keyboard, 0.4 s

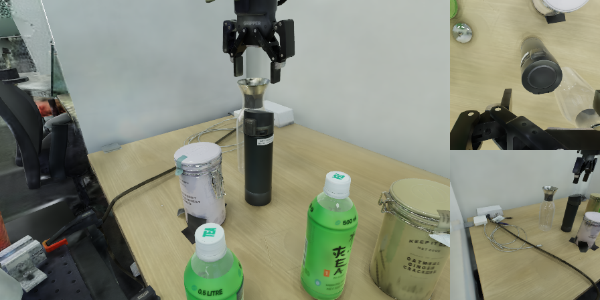R 55 115 528, 0 100 3, -70 -2 72, 88. Camera 404, -2 45 89, 100 5 0

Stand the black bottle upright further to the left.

-
